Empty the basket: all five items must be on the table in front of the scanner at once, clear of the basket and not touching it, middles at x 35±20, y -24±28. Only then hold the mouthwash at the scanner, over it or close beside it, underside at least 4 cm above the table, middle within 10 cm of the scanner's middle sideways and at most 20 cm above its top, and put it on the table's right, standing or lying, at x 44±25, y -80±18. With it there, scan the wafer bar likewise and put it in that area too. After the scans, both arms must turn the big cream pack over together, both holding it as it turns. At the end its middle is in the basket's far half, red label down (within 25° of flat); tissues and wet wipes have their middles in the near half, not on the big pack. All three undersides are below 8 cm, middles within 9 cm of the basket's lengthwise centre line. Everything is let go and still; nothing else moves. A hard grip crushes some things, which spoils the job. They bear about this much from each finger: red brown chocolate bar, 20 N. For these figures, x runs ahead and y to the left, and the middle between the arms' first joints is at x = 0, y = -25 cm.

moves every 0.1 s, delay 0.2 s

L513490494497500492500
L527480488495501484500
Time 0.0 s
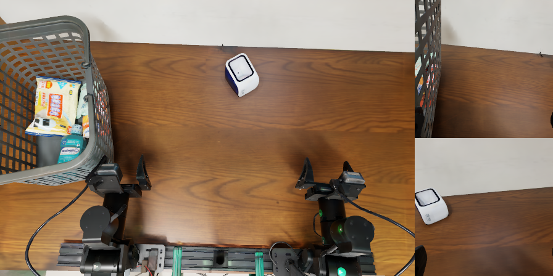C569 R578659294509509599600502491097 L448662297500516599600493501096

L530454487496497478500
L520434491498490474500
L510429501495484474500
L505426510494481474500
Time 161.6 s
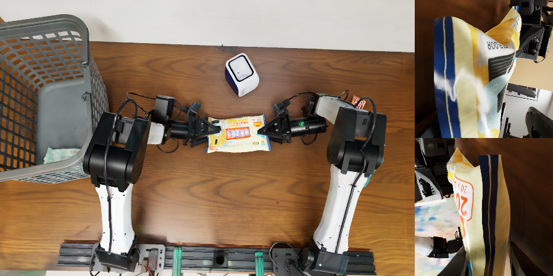C569 R545699328404529494529596500029 L509697326596528498528404501058

R499498501
R499498501
R499498501
R500498501
R500498501
R500498501
R500498500
R500498500
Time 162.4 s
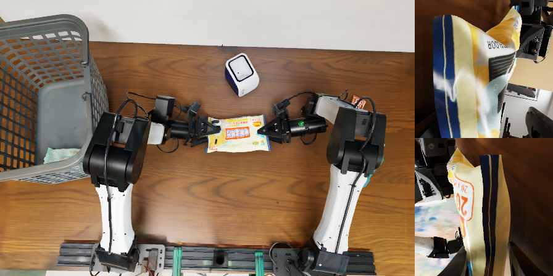C569 R545699328404529494529596500029 L509697326596528498528404502058

hold
hold
hold
hold
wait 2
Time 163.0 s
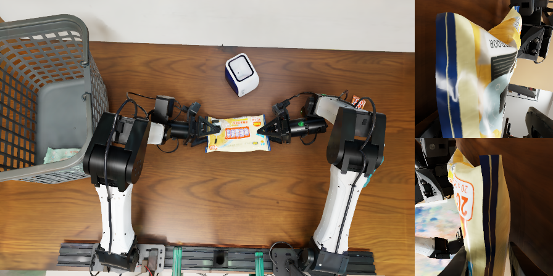C569 R545699328404528494528596500029 L509697326596529498529404502058

L503500501
L506500501
L509501500
L509502499
L508502497497501500500
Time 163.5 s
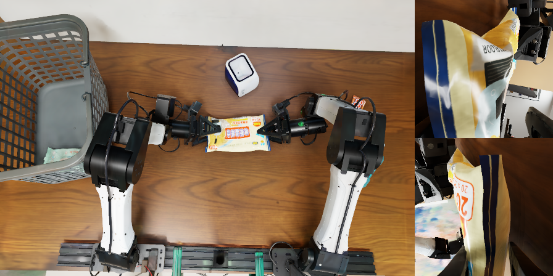C569 R545699328404528494528596500029 L510697327596529499529404500058

L507502496496501500500
L507502496497502499500
L506501496498502499500
L505501497
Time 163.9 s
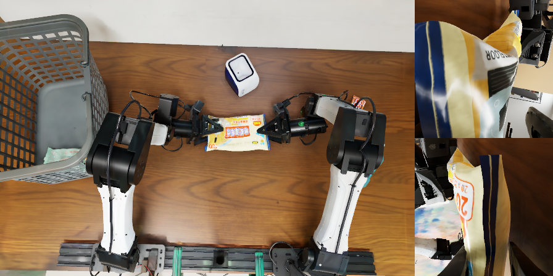C569 R544698328404527495527596499029 L512697328595530500530405500058

L504500497499501498460
L503500498499501498460
R500502498 L503496495498503497460
R499503498 L502496494498503497465
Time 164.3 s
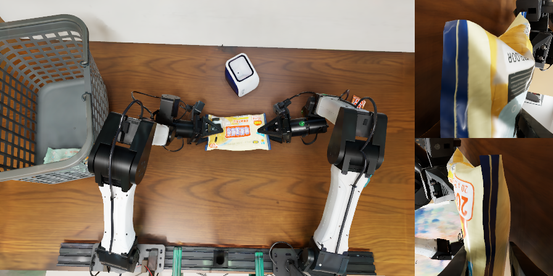C569 R545698329404527496527596500029 L513698328595531501531405501038

R499503498 L502496495498503497465
R499503499 L502496495499502498465
R499503499 L502496495499502498490
R499503499 L502497495499502498490
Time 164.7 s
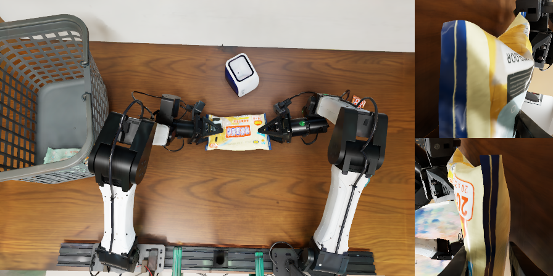C569 R545698328404527495527596499029 L513698328595531500531405502036

R499503499 L502497496499502498490
R499503499 L502497496499502498490
R499503499 L502497496500502498490
R499503500 L502497496
R499502500 L502497497
R499502500 L502497497
R499502500 L502497497
R499502500 L501497497
R499502500 L501497497
R499502500 L501497497
R499502500 L501497497
R499502500 L501497497
R499502500 L501497497
L501497497
L501497498
L501498498
L502497498
L501497499
L501497499
L501498499
L501498499
L501498499
L501498499
L501498499
R498487500508500500500 L498485500508501499490
R496473501516500500500 L495473501516501499490
R494459501523500501500 L494460502524501499490
R493449503526500501500 L493450505528500500490
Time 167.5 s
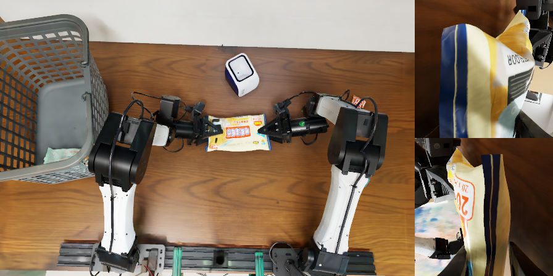C569 R545698328404528495528596502029 L512698327595530500530405500036

R494449503527500502500 L493449507530500501490
R494452502526501503500 L493452506529499501490
R494456501525501503500 L493454505529499501490
R494456500524501504500 L493455504528499501490
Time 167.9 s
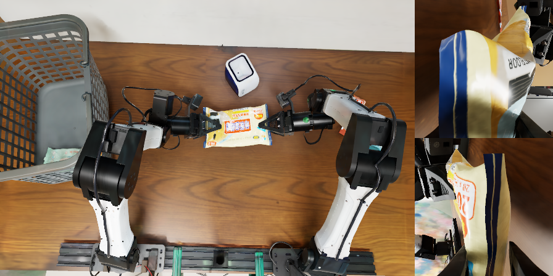C569 R543684329405531502531591529029 L510685328596527506528407474036

R494455500523501504500 L493454504527499501490
R494455500523501504500 L493454503527499501490
R494456499522500503500 L492454503527499501490
R494456498521500503500 L493455502526499501490
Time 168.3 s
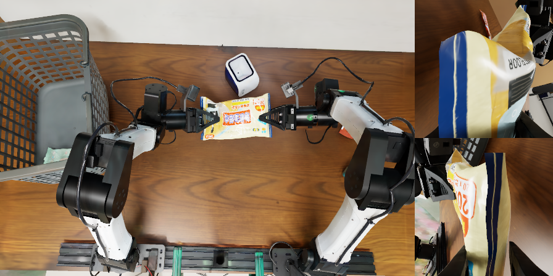C569 R541671331405530512531577556029 L508673330596524514528419448036

R495458498522500503500 L493456502526500501490
R495459497521500503500 L493457502526500501490
R496460497521500503500 L494457502526500501490
R496459497521501503500 L495456502526500500490
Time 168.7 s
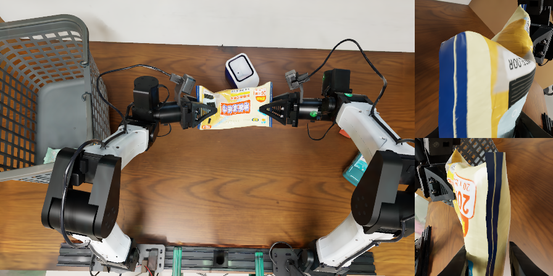C569 R538657333405525519531558576029 L506660332596519521528437427036

R497459497521501503500 L495456502526500500490
R497459497519501503500 L495456502525500500490
R497460498518501502500 L496456502524501500490
R498461498518501502500 L496457502524501500490
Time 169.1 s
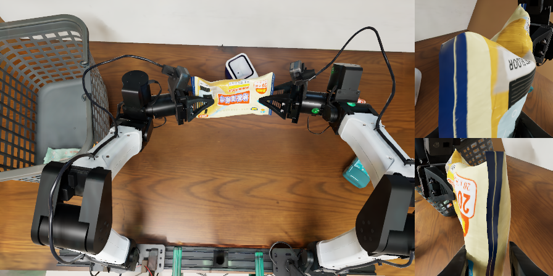C569 R536645334405518525530532590029 L503647333596512526529462412035

R498461497519501502500 L495457502525501500490
R497462497519501502500 L495458502525501501490
R497463497519501502500 L495458502524501501490
R497463498519501502500 L494458502525501501490
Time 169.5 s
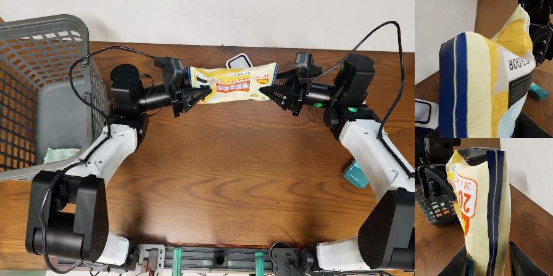C569 R534633335405510529529506595029 L501635335596504529529488405035

R497464497519501501500 L494459501525501500490
R496464498519501501500 L494459501525502500490
R498464499520501501500 L496459503525501500490
R500464501521501501500 L497458505526501501490
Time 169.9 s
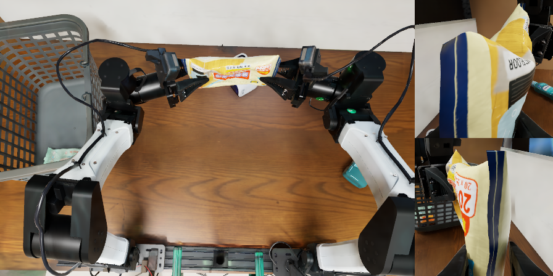C569 R532622336405502530529480593029 L499624336596496528529514405035

R502466503520501501500 L499460507526500501490
R502469504520501501500 L500462508525500500490
R502471506520501501500 L500465509525500500490
R502476508518500501500 L499470511523499500490
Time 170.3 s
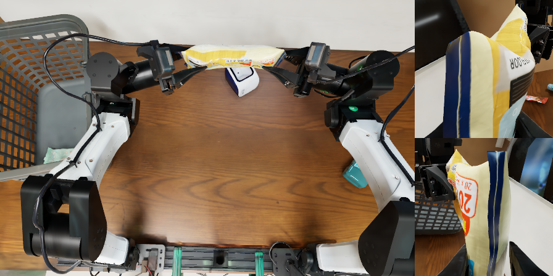C569 R531609335405494529529452583029 L499611337596488525527541413035

R502478510518500501500 L499472511523499500490
R502478510517500501500 L499472511522499500490
R503478510517500501500 L500472511522499499490
R503479509518500501500 L500472510523499499490
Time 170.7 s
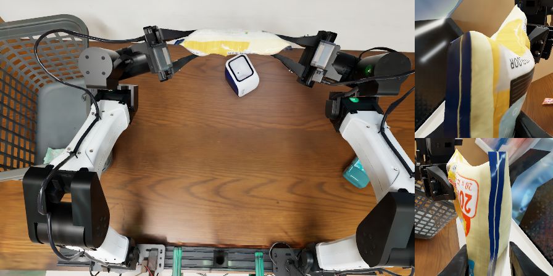C569 R531600336405487527528432568029 L498602338596482520527563427035

R503481510517500501500 L500474511522499499490
R503482511516500501500 L500475511521499499490
R503483511516500502500 L500476511521499498490
R503484511517500501500 L500477511521499498490
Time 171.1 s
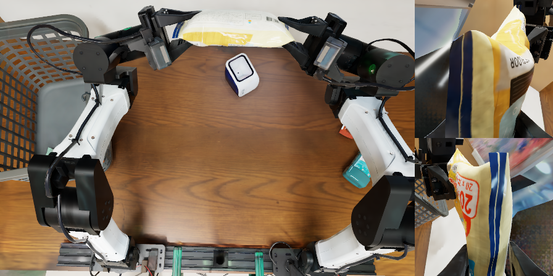C569 R531590337404480521527413542029 L498591339596477513526583452035

R503487512516500501500 L500480512521499498490
R503489512516500501500 L500482512521499498490
R503495510508500501500 L500489510513500497490
R503500509 L500495509504500497490
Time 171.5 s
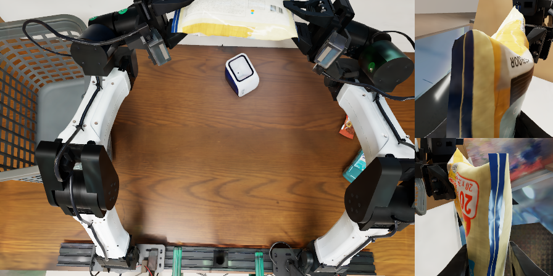C569 R531584339404475514527405516029 L498584341597475505526594478035

R503502507495500501500 L500498508499499496490
R503502506495500501500 L500497507498499496490
R503502506495500501531 L500497507498499496490
R503501506495500501531 L500497507498499495490
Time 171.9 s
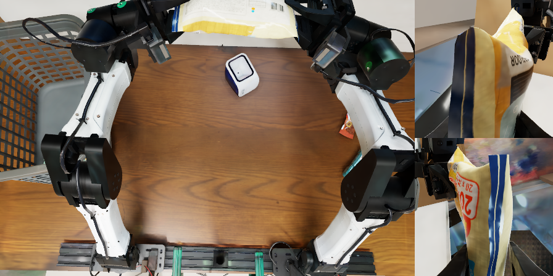C569 R531583340404474512527404508029 L498582341597475502525596486035

R505497506495501503516 L498493509497498493490
R507491505496502505500 L493486513497496488490
R508490504498502505500 L491484514497495487490
R507491503499502504500 L491485515496495487490
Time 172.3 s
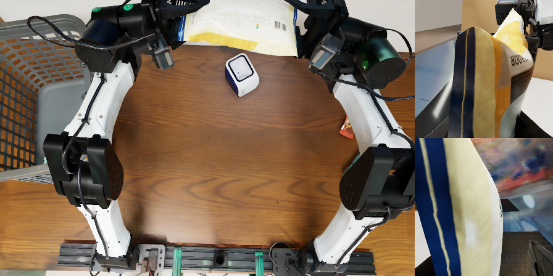C569 R530586340403478511523403511059 L501586339599484498516598487035

R506493503499502504500 L491486514496495487490
R504494501500502503500 L491487512497495488490
R503496500 L491487511497495489490
R503498499 L493488509498496490490
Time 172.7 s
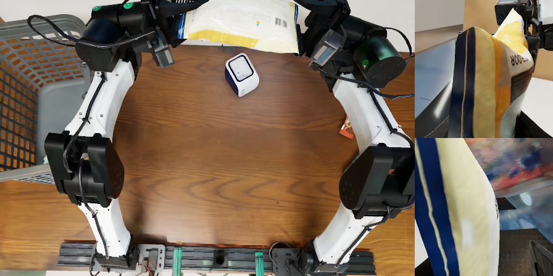C569 R530584341404475512527405513059 L501585340598482498518597486035

R502499498 L494489507499496491490
R501501497 L494490506499497492490
R501502497 L495490504500497493490
R500502497501500497500 L495491503500497494490
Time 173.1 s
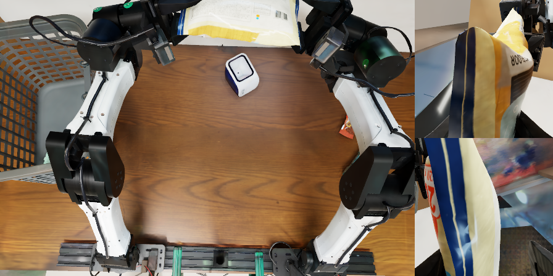C569 R531583342405472513530405513059 L501584341598478500522596485035

R499502496501499497500 L495491501500498496490
R498503496501499497500 L496491500501498496490
R498505498500499497500 L498492499501499497490
R498505499500499497500 L500494498
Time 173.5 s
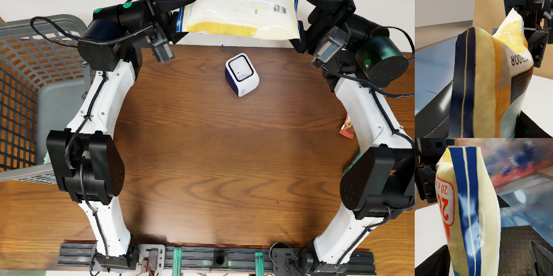C569 R531582341405471513530405512059 L500584343597475502525596484035

R498505499 L500495497
R499504499 L500497497
R499503500 L501497497
R499502500 L501498497
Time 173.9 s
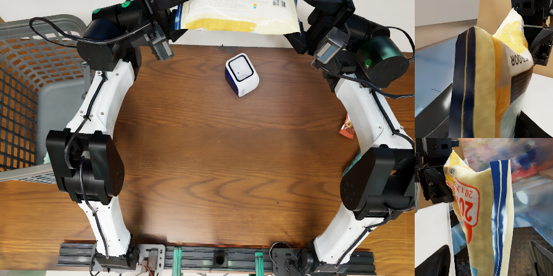C569 R531583341405473513528405512059 L499583343596473503527595484035

L501498497
L501498497
L501498497
L501498497
L501498497
L501498497
L501498498
L500498498
L500498498
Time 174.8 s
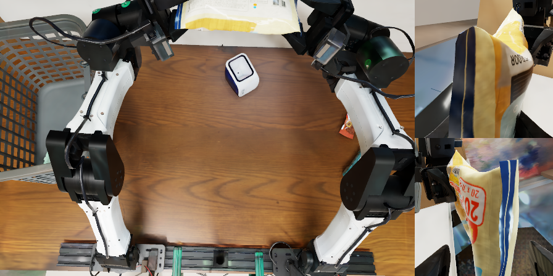C569 R531583341404474513527405512059 L499583343596473503527595484035

L500498498
L500498498
L500498498
R515499504496504500500 L490496501500496502490
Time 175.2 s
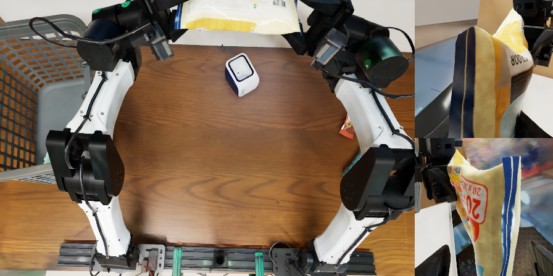C569 R531583341404474513527405513059 L499583343596473503527595483035

R530498509491508501500 L480495503499491503490
R539497511489510501500 L473493503501488504490
R543497510489511501500 L464492501504485506490
R542499509488511501500 L460493501505484507490
R543501508487511502500 L457496501506483508490
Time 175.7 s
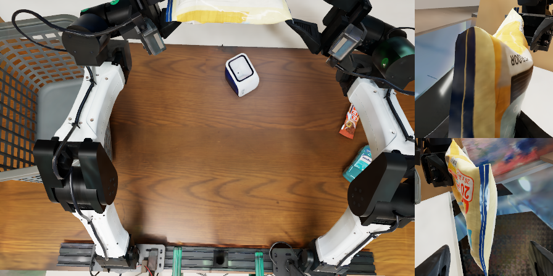C569 R540583343406475523529406519059 L494582346596475513527594477035

R544502506488511502500 L456498501506483509490
R544503504487511503500 L458500499506483509490
R545505503486512503500 L459500497507484509490
R530504502491508503500 L473500496509489508490
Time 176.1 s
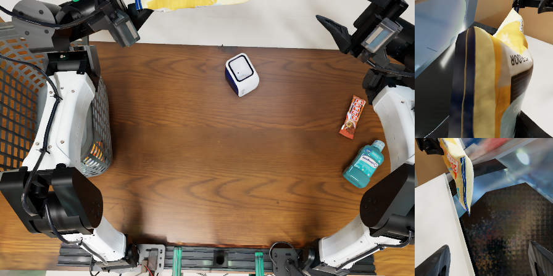C569 R555583345411477538535411528059 L479580348593482532527593475035

R515501500497504501500 L471500496508488508490
R504502502 L466504497504486508490
R502503502 L458504496503484509490
R502502502 L455501495505482510490
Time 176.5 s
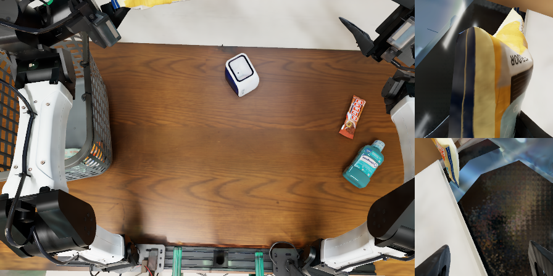C569 R564583345415479548540415533059 L468580348588487546526594478035

R502502502 L457500493506483511490
R502501502 L459499491506484511490
R502501502 L459498490505484512490
R502501502 L460498489504485512490
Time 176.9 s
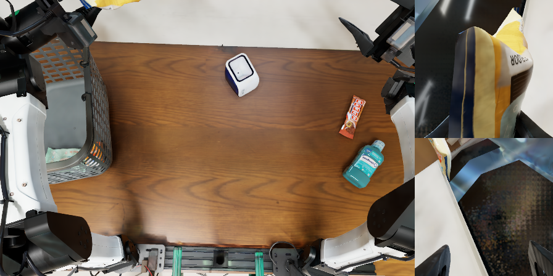C569 R564583345415479548540415534059 L452582349575494566527594478035

R502501502 L461495488504485512490
R502501502 L462491486505486513490
R501501502 L463488484505487513490
L465487483504487513490
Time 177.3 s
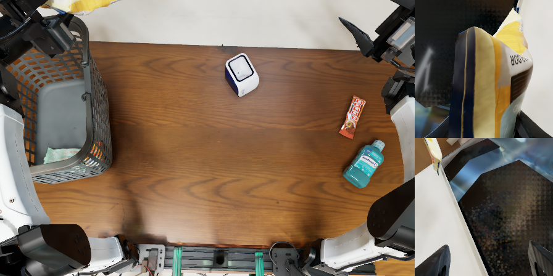C569 R564583345415479548540415534059 L438587349561502580526594477035

L465489483503487513490
L466490484502488513490
L466491484502489513490
L467491485501489513490
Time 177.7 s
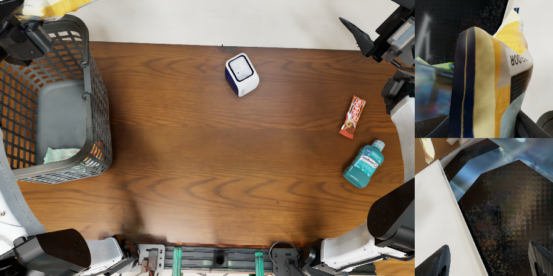C569 R564583345415479548540415534059 L421589346538512592524594478035

L468493485500489512490
L468493485500489512490
L468495486499490511490
L468497486498490511490
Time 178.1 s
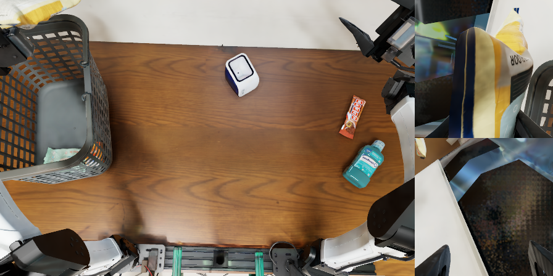C569 R564583345415479548540415534059 L406593342517521596522595476035

L470501488498491511490
L471506491496491510490
L475516495494493508490
L478526499492494507490
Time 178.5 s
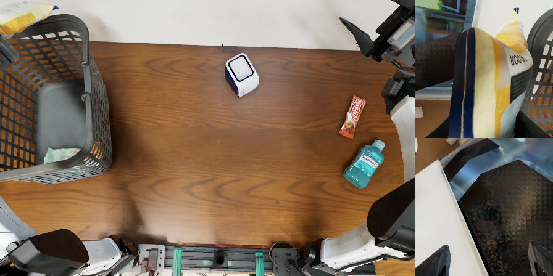C569 R564583345415479548540415534059 L394596338499527596520594473035

L480532502491496505490
L484544506488498502490
L489550511488499501490
L492555515488501499490
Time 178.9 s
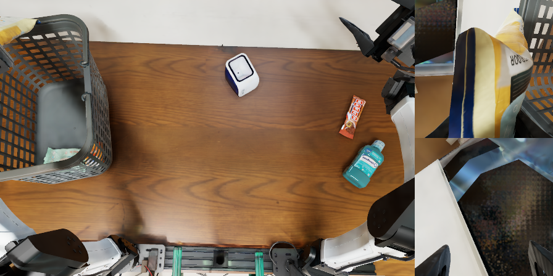C569 R564583345415479548540415534059 L385602336481536591516593467035

L497557517488502498490
L503555520489504498490
L506552521490505498490
L506552521491506497490
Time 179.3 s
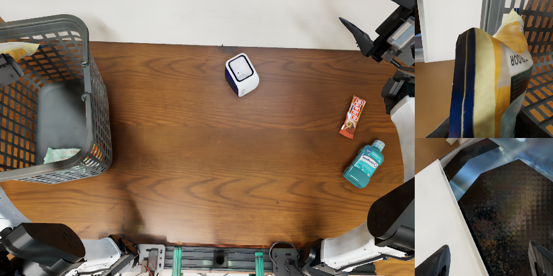C569 R564584345415479548540415534059 L380617336473548583520587456035

L504553520491506497490
L504555519490506496490
L504555519490506496490
L505555519491506496490
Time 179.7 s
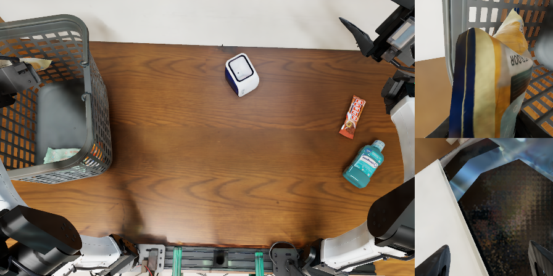C569 R564584345415479548540415534059 L379631339471558576522582447035

L505552517492506496490
L507541515495507496490
L508535517497508496490
L508530518499508497490
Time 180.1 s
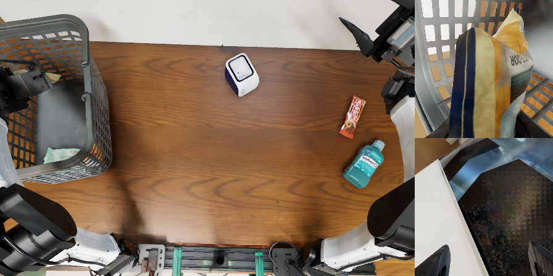C569 R564584345415479548540415534059 L377645341469566569524575439035

L507531518500508497490
L508531516499507496490
L508530514499507495490
L509527512499507496490
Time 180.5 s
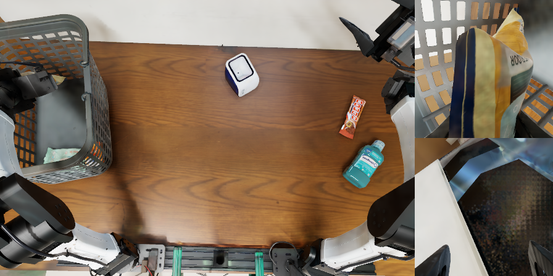C569 R564583345415479548540415534059 L377651344470566568524575438035

L509525511500507496490
L509525511500507496490
L509526510500507495490
L509526510499507495490
